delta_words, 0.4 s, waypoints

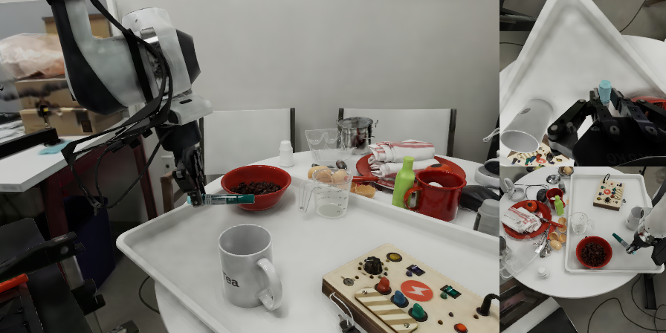R -121 314 598, 14 99 -1, 7 0 100, 22. Camera 396, -2 39 92, 100 6 0

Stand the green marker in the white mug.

R right 7 up 111 near 13 tipaway 8 cw 9 tipleft 24 close 22
